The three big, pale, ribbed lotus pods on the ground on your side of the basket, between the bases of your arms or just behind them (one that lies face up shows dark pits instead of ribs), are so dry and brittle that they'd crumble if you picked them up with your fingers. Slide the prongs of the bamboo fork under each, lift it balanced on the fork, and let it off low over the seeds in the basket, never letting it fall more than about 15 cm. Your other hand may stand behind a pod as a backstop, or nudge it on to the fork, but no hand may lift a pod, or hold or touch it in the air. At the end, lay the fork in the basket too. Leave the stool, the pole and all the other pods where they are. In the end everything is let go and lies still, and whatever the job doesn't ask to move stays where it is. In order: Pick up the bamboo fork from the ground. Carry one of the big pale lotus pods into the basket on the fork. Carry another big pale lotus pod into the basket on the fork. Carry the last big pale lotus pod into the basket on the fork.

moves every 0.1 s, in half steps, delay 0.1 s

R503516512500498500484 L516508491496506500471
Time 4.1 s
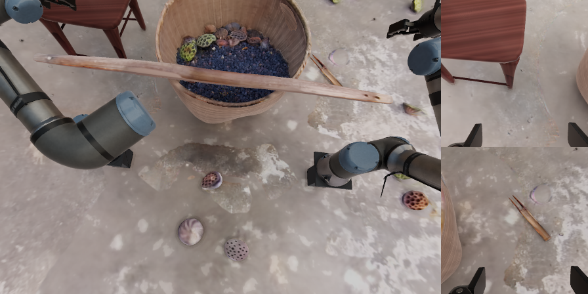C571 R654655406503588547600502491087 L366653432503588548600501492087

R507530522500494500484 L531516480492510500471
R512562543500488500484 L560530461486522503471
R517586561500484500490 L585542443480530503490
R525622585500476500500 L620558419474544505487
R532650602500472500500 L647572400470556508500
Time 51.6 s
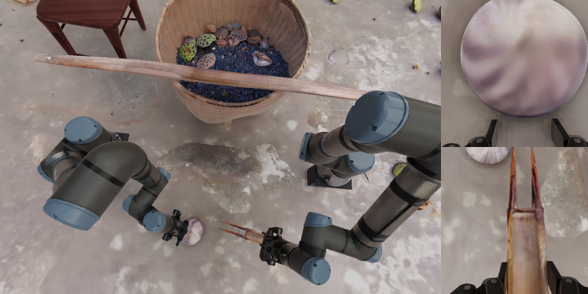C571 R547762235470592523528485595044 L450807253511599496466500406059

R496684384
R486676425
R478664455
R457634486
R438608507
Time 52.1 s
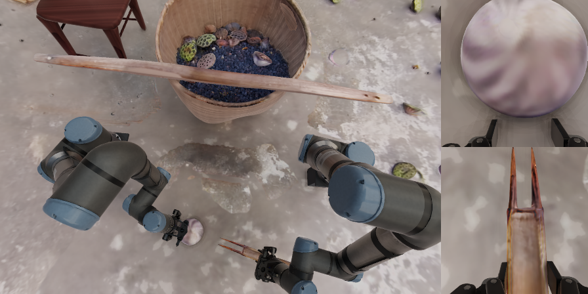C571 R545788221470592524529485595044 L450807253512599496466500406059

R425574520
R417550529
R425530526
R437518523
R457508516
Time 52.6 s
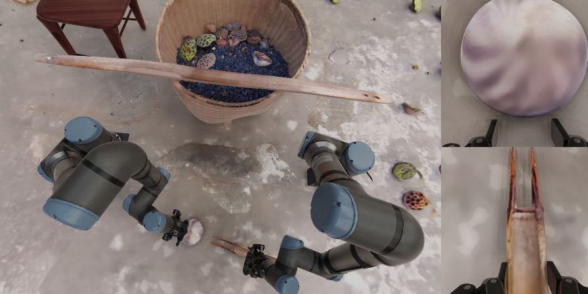C571 R535797223470592524529485595044 L450807253512599496466500406059

R473504512
R484502507
R492500504
R494500502
hold
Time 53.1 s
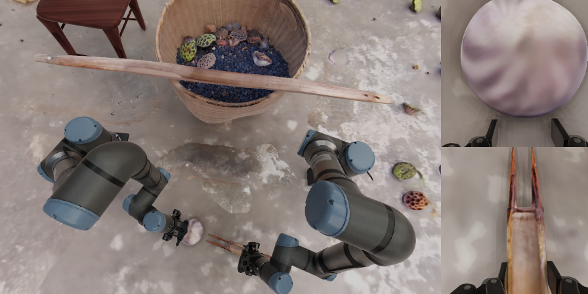C571 R531798225470592524529485595044 L450807253512599496466500406059

hold
hold
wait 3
R494502502 L504500498
R486504505 L508500496
R472508510 L508500498
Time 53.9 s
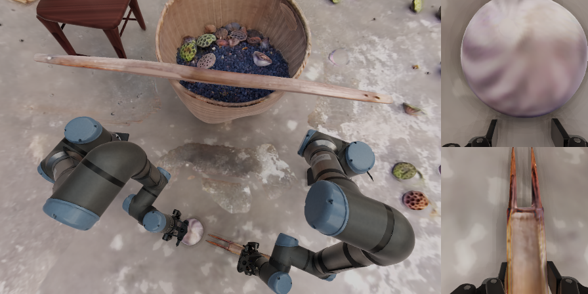C571 R530798225470592524529485595044 L450807253511599496466500406059

R459510514 L508500498
R447510519 L506500498
R441506521 L504500500
R437504521
R435502524
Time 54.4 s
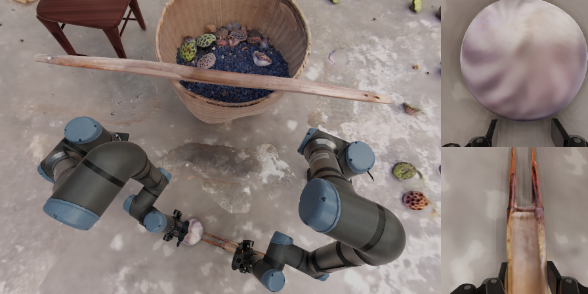C571 R524799227470592524529485595044 L451807253511599496466500406059

R433502524
R433502524
R433502524
R433502524
R435502524
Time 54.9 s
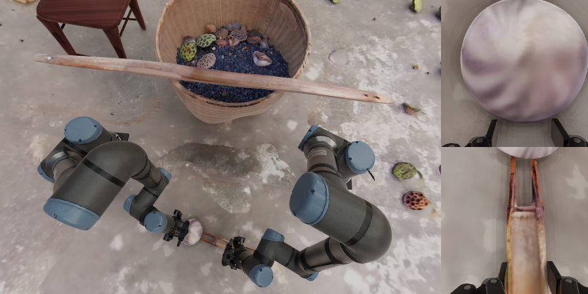C571 R513800231470592524529485595044 L451807253512599496466500406059

R437502521500502502490
R439504521
R439506521502502504490
R439506521
R439506521502500504490
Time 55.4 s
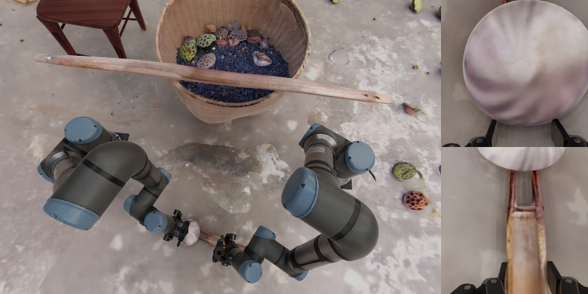C571 R505800234469592524530485594044 L451807253512599496466500406059

R447506519
R455504517
R472504510500500504490 L486500503502500502500
R486504505498500506490 L472498508
R504504498496500508490 L447488517502500506500
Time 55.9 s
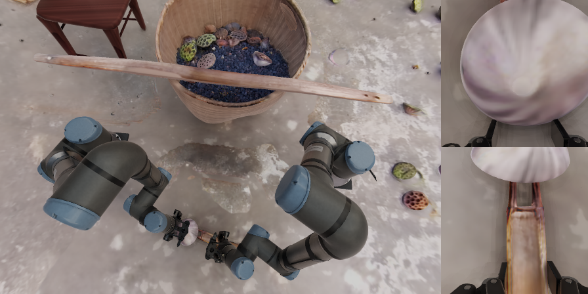C571 R498801237468591525530485594044 L451807253511599496466500406059

R516506493497502512490 L425476526503500510500
R529496488497502518490 L418448531502500508500
R539486484497502526490 L416422531502500508500
R539480484499502526490 L421398528
R535476486499500526490 L427380526
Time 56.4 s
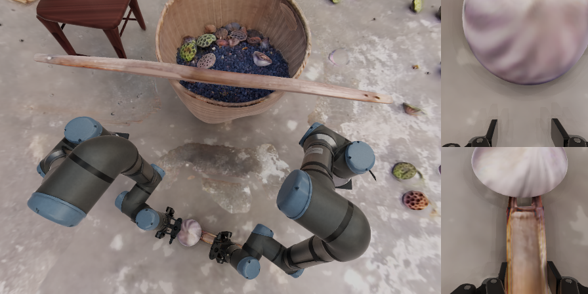C571 R501801236460588524532489594044 L439800257507600497466500406059

R525478489499500520490 L439388521
R516484491499500514490 L449400517
R508490494500500508490 L465430512
R504492496 L478456507
R502494496 L488476505
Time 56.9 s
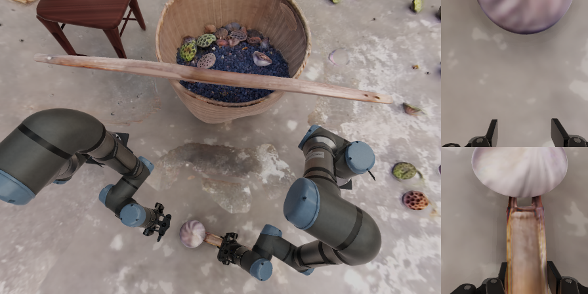C571 R503799235453585524533491594044 L432786259507600498466500406059

R502496496 L494488502
R502496498 L498494502
hold
hold
L502504500
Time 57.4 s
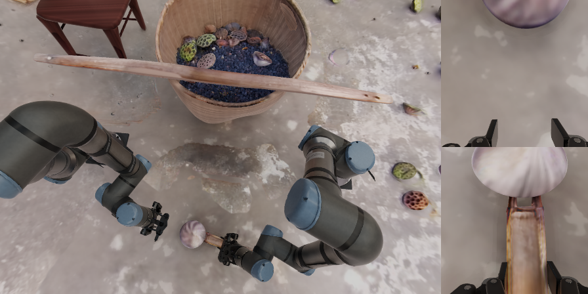C571 R504798234452584525533491594044 L431783260507600498466500406059

L502504500
L502504500
L502504498
hold
hold
hold
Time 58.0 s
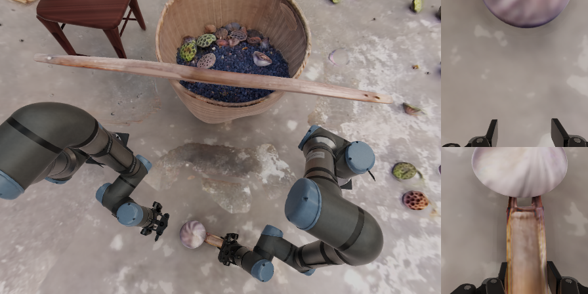C571 R504798234452584525533491594044 L431784260507600498466500406059

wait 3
R500490502
R500478504
R501456518
R502436532
R504408566500502500490
R507384594
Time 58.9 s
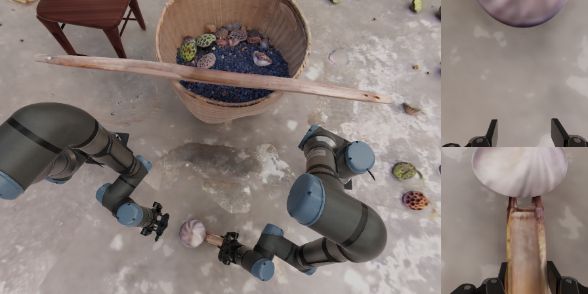C571 R504793237452584525533491594044 L431784260507600498466500406059

R509366624500504500490
R512354644
R513350660500504500490
R513348670500504500490
R514350676500506500490
